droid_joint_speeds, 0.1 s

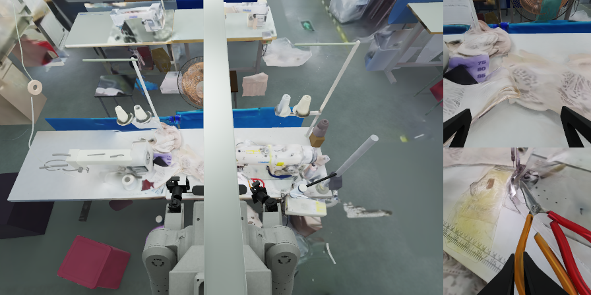R joints 30 -4 -7 122 16 -32 42, 399 -197 64, 70 41 -59, 50 -86 -2, 9. L joints -30 4 4 -125 4 25 -1, 456 255 135, 94 2 -34, 1 -100 -2, 89. Camera -117 -10 1471, 51 0 -86, -2 -100 -1

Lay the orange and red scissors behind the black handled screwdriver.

[-0.05, -0.45, 0.24, -0.02, -0.09, 0.11, 0.31, 1.00, 0.00, 0.00, 0.00, 0.00, 0.00, 0.00, 0.00, 0.01]
